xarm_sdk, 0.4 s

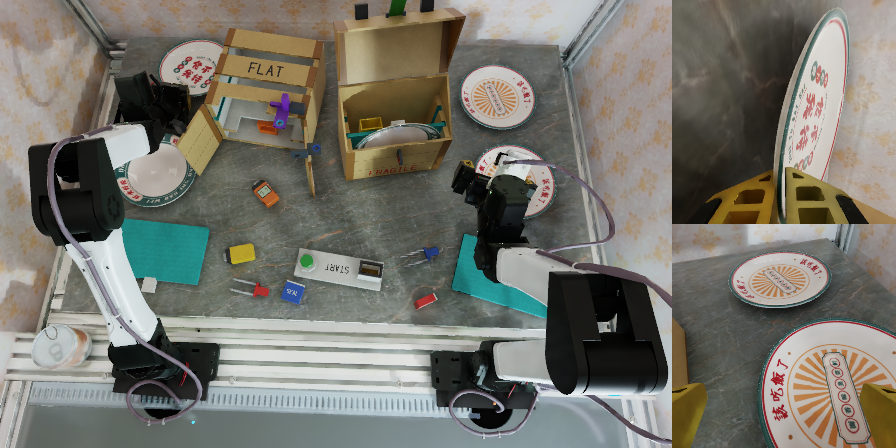R 385 -331 79, 87 -22 -45, -27 -96 -5, 94. L 592 352 30, 81 -12 -57, 57 -8 82, 4. Camera 10 -29 844, 32 2 -95, 3 -100 -1
right.set_servo_cartesian([385.4, -330.7, 78.5, -173.7, -63.3, -21.1])
right.set_gripper_position(850)
left.set_servo_cartesian([591.8, 352.0, 29.6, 124.9, 0.3, 81.6])
left.set_gripper_position(38)

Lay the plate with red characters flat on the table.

right.set_servo_cartesian([385.5, -330.8, 78.6, -173.7, -63.3, -21.1])
left.set_servo_cartesian([593.9, 350.9, 20.1, 123.3, 0.4, 81.0])
left.set_gripper_position(0)
